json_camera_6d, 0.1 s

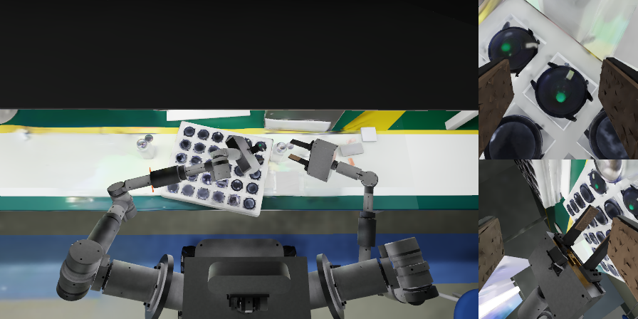R 211 -39 1255, -83 -36 43, -1 78 63, 64. L 74 -18 1337, 49 0 87, 48 83 -28, 50. Camera 1369, 2 -32 -95
{"right": {"position": [0.211, -0.039, 1.255], "rotation": [0.556, -0.516, 0.652, -0.013, 0.779, 0.627], "gripper": 0.064}, "left": {"position": [0.074, -0.018, 1.337], "rotation": [0.725, -0.554, -0.409, 0.480, 0.832, -0.276], "gripper": 0.050}}

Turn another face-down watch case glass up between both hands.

{"right": {"position": [0.211, -0.039, 1.255], "rotation": [0.556, -0.515, 0.652, -0.013, 0.779, 0.627], "gripper": 0.065}, "left": {"position": [0.081, -0.015, 1.343], "rotation": [0.721, -0.559, -0.409, 0.487, 0.829, -0.276], "gripper": 0.049}}
